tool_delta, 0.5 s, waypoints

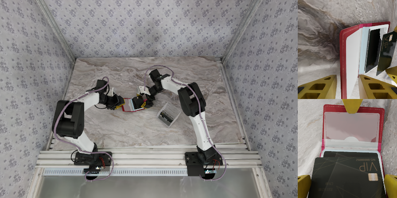R -51 914 517, -75 61 -26, -32 1 95, 84. L -167 909 485, 59 78 19, 75 -62 24, 23. Camera 955, 0 87 50, 100 0 0

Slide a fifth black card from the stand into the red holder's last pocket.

R500500500500500500497 L497497501501500500500
